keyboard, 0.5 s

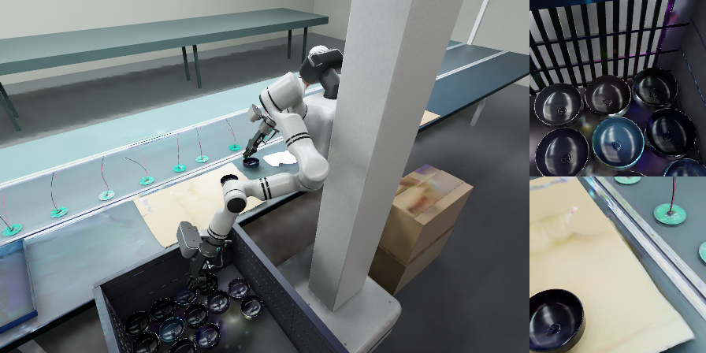R -83 711 1097, -57 82 -9, -15 0 99, 13. L -216 780 504, -44 88 -20, -43 0 90, 13. Camera 790, 0 60 80, 100 0 0

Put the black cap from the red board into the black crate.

R> d47 r15 w53 e5 l1 L> d18 r46 w51 e20 l1 x1
